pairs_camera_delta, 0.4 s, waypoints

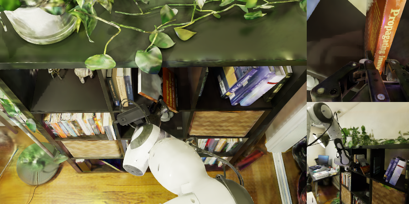R 22 -10 1199, 25 -68 69, 75 -31 -58, 17. Camera 1518, 0 -45 -89

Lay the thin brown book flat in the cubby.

position x=+14 y=+12 z=+26 rotation rx=+1.1 ry=+16.4 rz=-8.3 grip=-17
